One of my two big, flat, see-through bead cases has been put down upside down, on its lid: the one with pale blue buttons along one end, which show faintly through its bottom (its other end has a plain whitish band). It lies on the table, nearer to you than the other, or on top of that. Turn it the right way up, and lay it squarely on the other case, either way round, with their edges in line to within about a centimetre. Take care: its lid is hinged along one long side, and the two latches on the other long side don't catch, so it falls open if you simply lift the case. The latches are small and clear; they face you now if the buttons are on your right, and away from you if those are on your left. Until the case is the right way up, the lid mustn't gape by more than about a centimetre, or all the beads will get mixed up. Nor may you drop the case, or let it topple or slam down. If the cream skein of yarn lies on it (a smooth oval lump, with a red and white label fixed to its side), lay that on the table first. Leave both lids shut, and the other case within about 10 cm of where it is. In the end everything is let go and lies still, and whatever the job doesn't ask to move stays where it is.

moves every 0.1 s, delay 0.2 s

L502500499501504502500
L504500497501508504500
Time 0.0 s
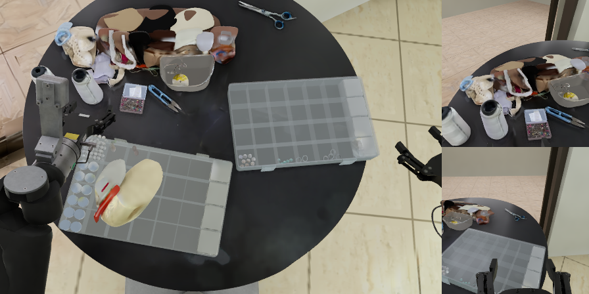C572 R603658308460528587591500541071e590671187 L445689332511557581599502485071e423680204

L505501495501512506500
L506499495502514507500
L505499495502516508500
L507498495502517508500e458472501
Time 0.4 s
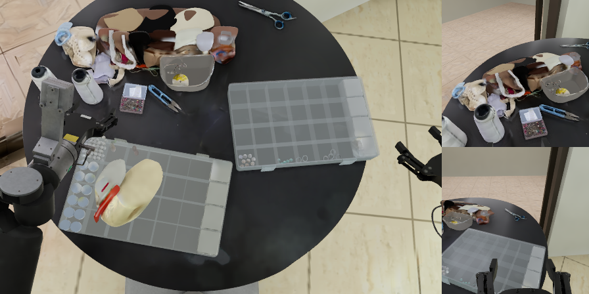C572 R603658308460528587591500541071e590671187 L447688330520555581595509470071e412675204

L505499496502516509500
L506499497502517509500
L506497498502517509500
L505496499502517509500
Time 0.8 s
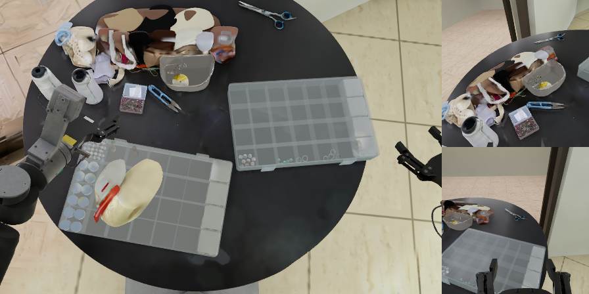C572 R603658308460528587591500541071e590671187 L451686329534555576583521448071e398665205

L506495499503517509500
L505495499503516509500
L507496499502517509500
L506495500502517509500
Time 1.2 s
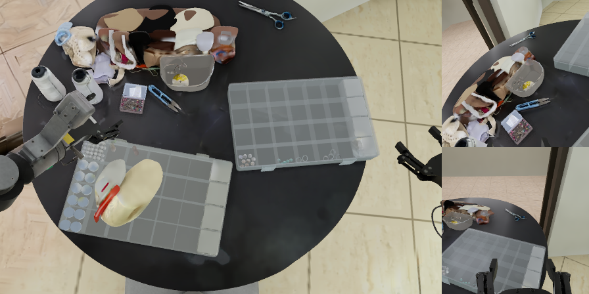C572 R603658308460528587591500541071e590671187 L454684327546557569564532430071e388655210

L506494500503516509500
L506494500503516509500
L507495499502517509500
L506494500502516509500
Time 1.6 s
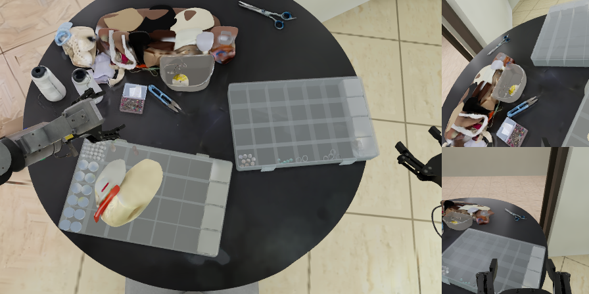C572 R603658308460528587591500541071e590671187 L458682327554560559543541420071e384649215

L506493499503516508500
L507493499503517508500
L506495499502517509500
L508495499503516508500
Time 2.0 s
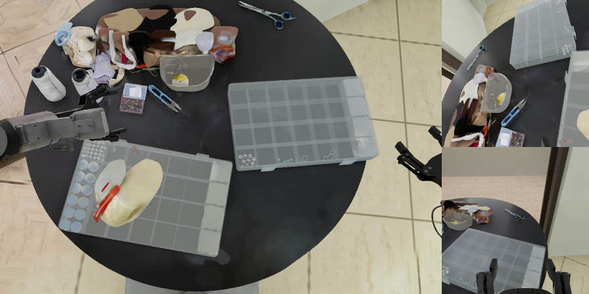C572 R603658308460528587591500541071e590671187 L461680325560565547516547413071e383646222

L508495498503516507500
L508496496502517508500
L508496497502516508500
L509496496503516508500
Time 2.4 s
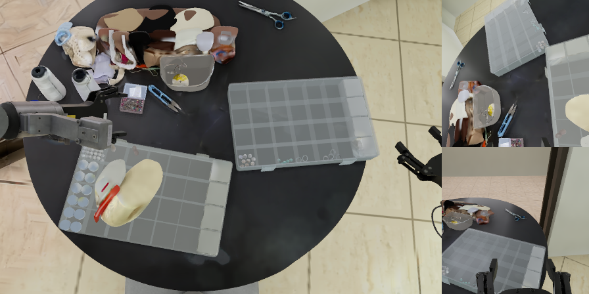C572 R603658308460528587591500541071e590671187 L464679322562572532485551415071e384645231

L508497496503517508500e501487521
L508498495502517507500e500484521
L505499494502516508500
L507499494502517508500
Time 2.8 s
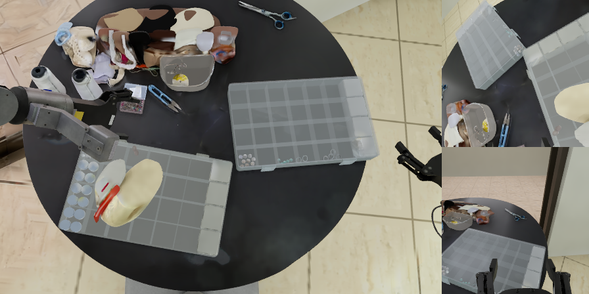C572 R603658308460528587591500541071e590671187 L468678320560578519459550424071e387643239

L508499493502517508500
L508500494502517508500e503483520
L507501493502517508500e499472520
L504501493503516509500
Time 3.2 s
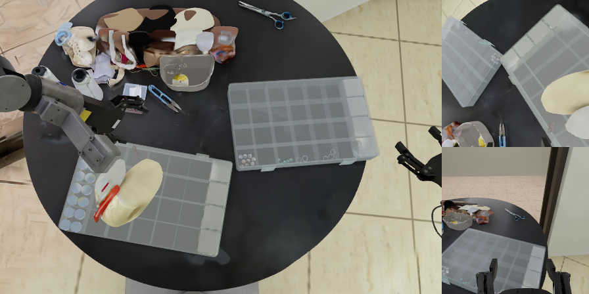C572 R603658308460528587591500541071e590671187 L471679316555583508438547437071e389640246

L504502493503516509500
L505503491502517509500e504471520
L504503491501517509500e506469520
L504502493502517509500
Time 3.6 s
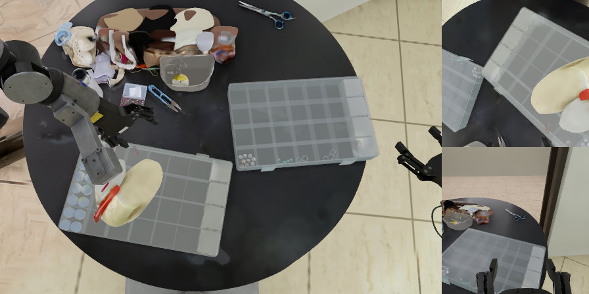C572 R603658308460528587591500541071e590671187 L473680312545589499420540456071e390630253

L504503492502517509500
L504505491502517508500
L503505492502517508500
L503505492502517509500e514475517
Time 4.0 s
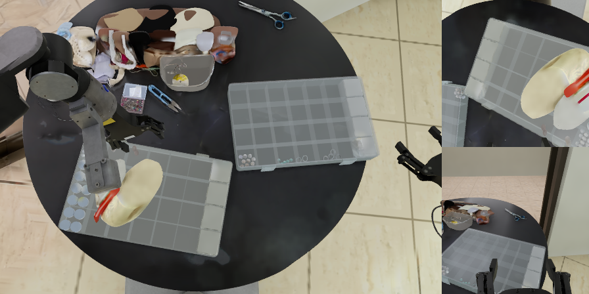C572 R603658308460528587591500541071e590671187 L475681308533594491407531480071e393620260

L502505493502517509500e516475517
L502505493502518509500
L501506494501517509500
L501506495501515508500
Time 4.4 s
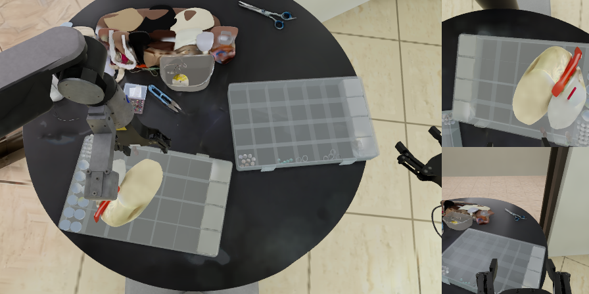C572 R603658308460528587591500541071e590671187 L476684304519597487402520505071e399612267

L500504498501510505500
L500504498501510506500e514482509
L499505498501514507500e519479511
L499503500501510506500
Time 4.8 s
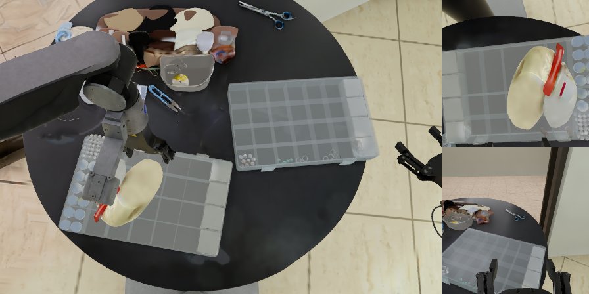C572 R603658308460528587591500541071e590671187 L477686302506599486404510526071e405607272

L498503501501509505500
L498505499501513506500
L500503499501508505500e514486506
Le508486502
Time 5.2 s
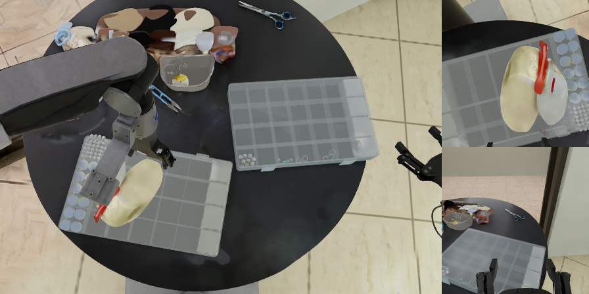C572 R603658308460528587591500541071e590671187 L476688301497599487409503541071e410603274

L497499503
L499500502
hold
hold
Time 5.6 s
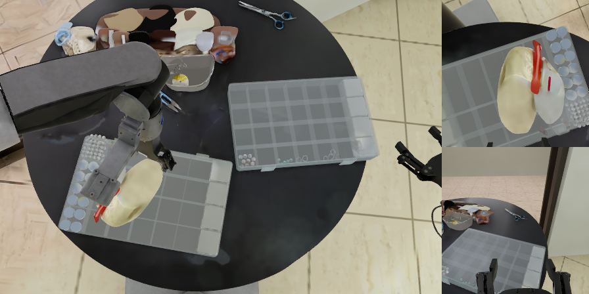C572 R603658308460528587591500541071e590671187 L476688301493599488411500545071e413601276

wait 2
L499508499499500500500
L499515498
L499521495497501500500
L499522495496502501500e511498505
L498524495497501501500e511495505
L495522497
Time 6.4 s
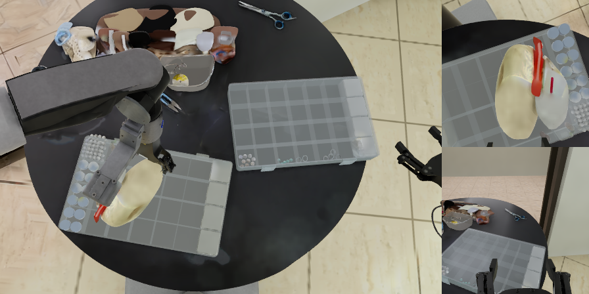C572 R603658308460528587591500541071e590671187 L476694300493599485411501546071e414603276

L497521496
L499521494
L499515495e504500502
L500510497e505494502
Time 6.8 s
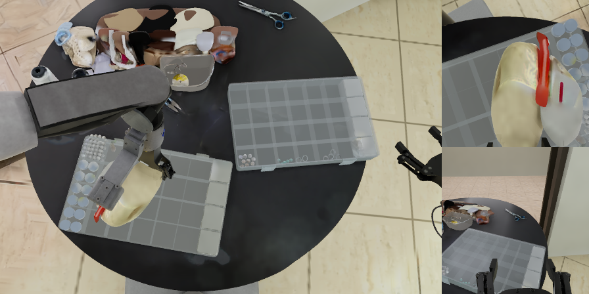C572 R603658308460528587591500541071e590671187 L475704299492598485411500546071e417604278

L498503500
hold
L500500500500500500494
L500500499500500500494
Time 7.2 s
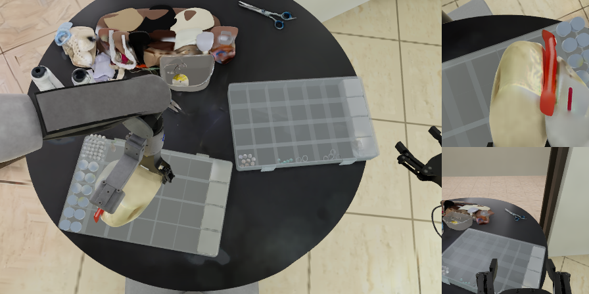C572 R603658308460528587591500541071e590671187 L475706299492598484411500546071e418604278

L500500499500500500488
L500500499500500500488
L500500500500500500488
L500500500500500500488
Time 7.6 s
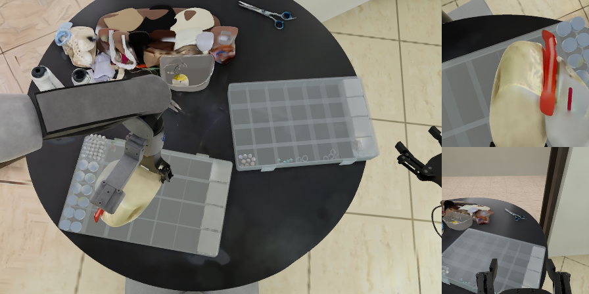C572 R603658308460528587591500541071e590671187 L475706298492598484411500546058e418604278

L500500500500500500488
L500500500500500500494
L500500500500500500494
L500495500500500500494
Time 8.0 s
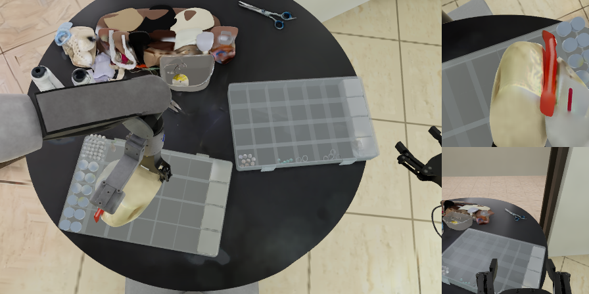C572 R603658308460528587591500541071e590671187 L475706298492598484411500546057e418603278

L500490500500500500504
L500483501
L499478501
L499485501
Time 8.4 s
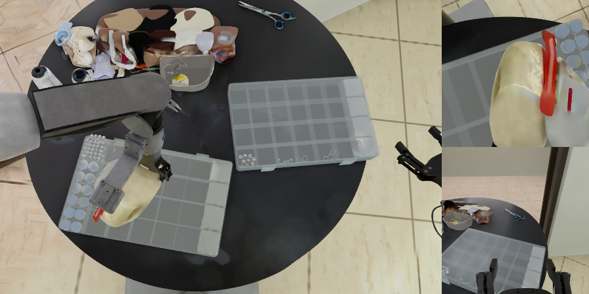C572 R603658308460528587591500541071e590671187 L475704298492598484411501546057e418602278

L499495501e502491499
Le503495500
hold
hold
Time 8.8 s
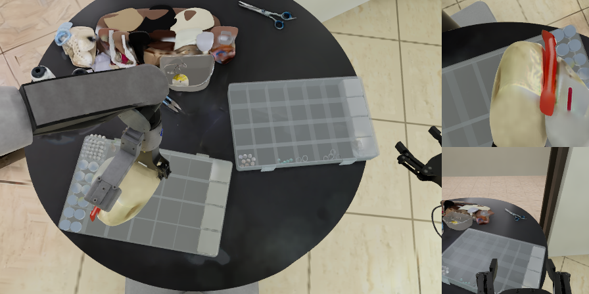C572 R603658308460528587591500541071e590671187 L475699298492598484411501546057e417598277

hold
L491500506500496500500
L481500512500491500500
L472500518500487500500
L469499519500486500500
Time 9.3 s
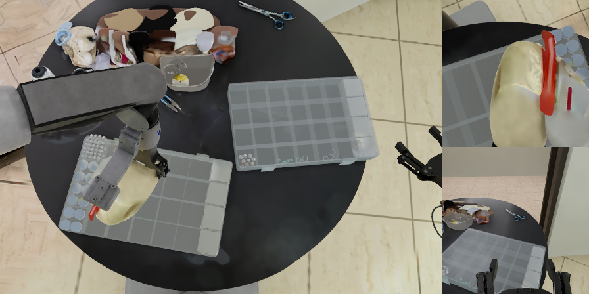C572 R603658308460528587591500541071e590671187 L473699300493598484410500543057e417597276

L475499515500489500500
L475500515500489500500
L471500517500487500500
L469500518500486500500
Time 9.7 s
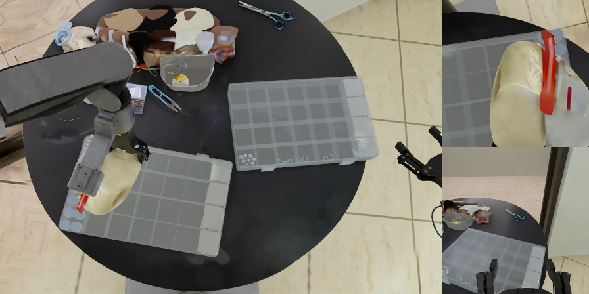C572 R603658308460528587591500541071e590671187 L461699307496598483403500526057e410598273

L469500517500487500500
L467500517500486500500
L468500516500486500500
L468500516500487500500
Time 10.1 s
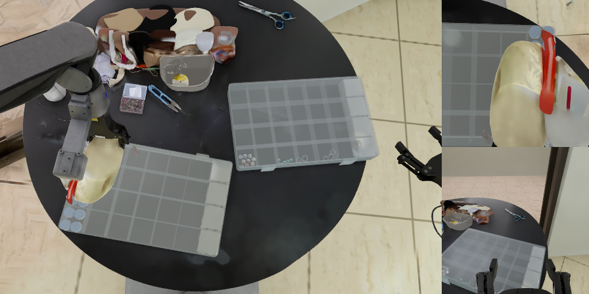C572 R603658308460528587591500541071e590671187 L451699314499598482400501509057e407598271

L467501516500486500500
L467502515500486501500
L467502514500487501500
L467502514499486500500
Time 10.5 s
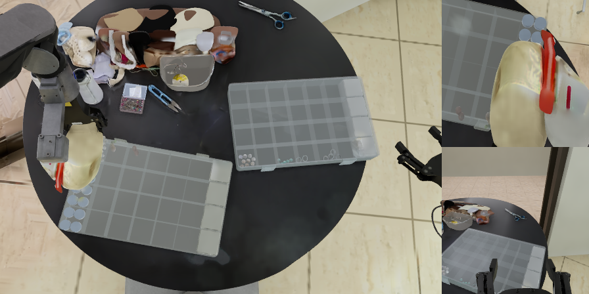C572 R603658308460528587591500541071e590671187 L437699322503598483401500487057e404600270

L467503513499487500500
L466505513500487501500e496513499
L466505513500486500500e497515500
L470505513500486499500
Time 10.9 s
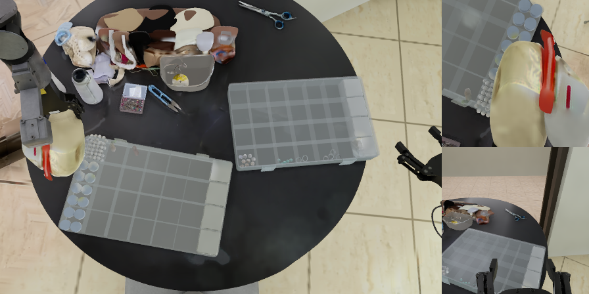C572 R603658308460528587591500541071e590671187 L426700327505598483404500472057e403602270

L472513512500488500500
L476521509500490501500
L481521506500491500500
L489512504500495500500
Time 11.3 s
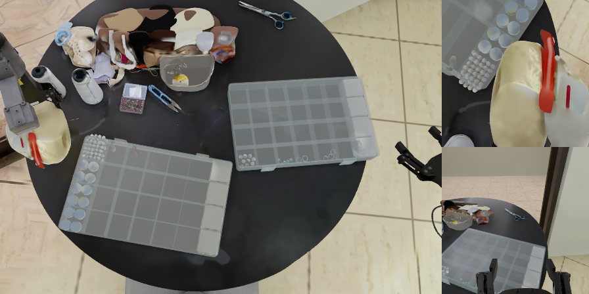C572 R603658308460528587591500541071e590671187 L413704333508598484411500454057e404608271

L496512502
L501514501
L501515499
L501512500
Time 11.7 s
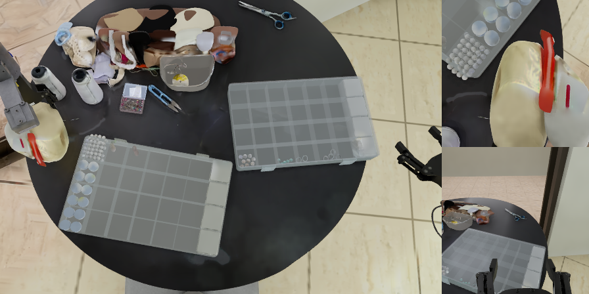C572 R603658308460528587591500541071e590671187 L410710334509598485413500450057e406613272

L500510500
L500508500
L500507500
L501507501
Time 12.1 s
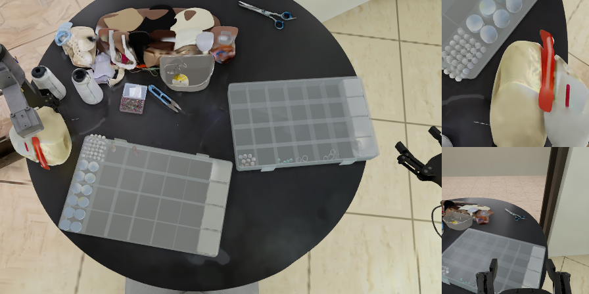C572 R603658308460528587591500541071e590671187 L410714333509598485413500450056e407616273

L500508501
L500505500
L500502500
Le499505499
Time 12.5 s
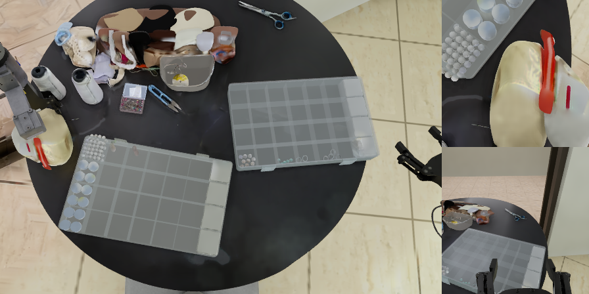C572 R603658308460528587591500541071e590671187 L410717334509598485413500450056e408618273

hold
hold
hold
hold
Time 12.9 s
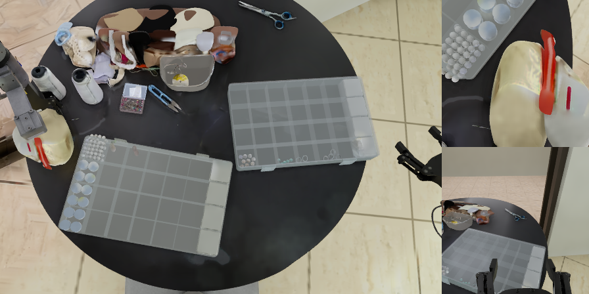C572 R603658308460528587591500541071e590671187 L410717334509598485413500450056e407619273

hold
L500500500500500500515
L500500500500500500515
L500500500500500500510
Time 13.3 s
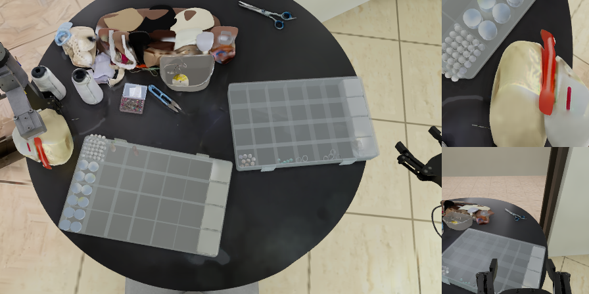C572 R603658308460528587591500541071e590671187 L410717334509598485413500450060e407619273

L500501500
L499501499
L500500500
hold
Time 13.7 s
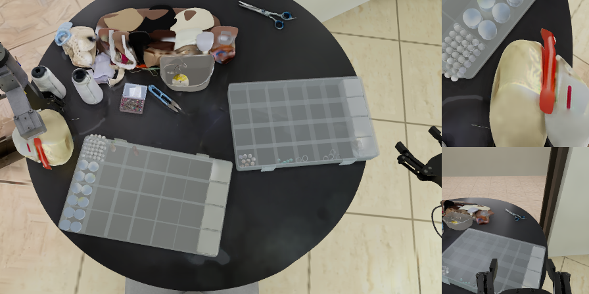C572 R603658308460528587591500541071e590671187 L410717334509598485413500450070e407619273

L500487502
L499475504
L496459508
L494450508
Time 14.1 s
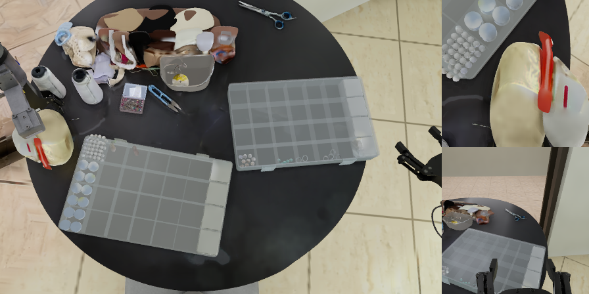C572 R603658308460528587591500541071e590671187 L410712334509598484414500450070e407616273

L495467507
L497489503
hold
hold
